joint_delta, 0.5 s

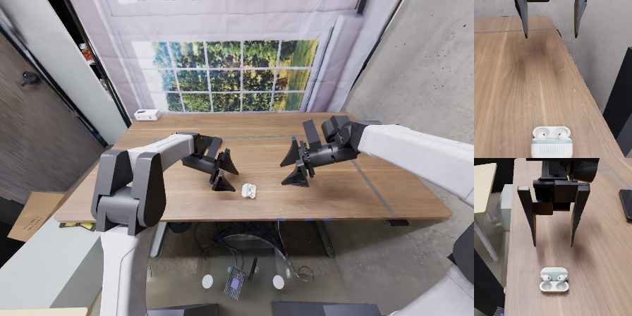R joints 0 108 86 -53 -60 -71, 389 -123 147, 14 86 -49, 99 -16 -2, 74. L joints -8 137 110 -71 71 99, 415 47 71, -18 -93 -32, -98 18 1, 74. Camera 87 37 547, 69 -1 -72, -2 -100 -1

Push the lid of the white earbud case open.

L503506510496501499500
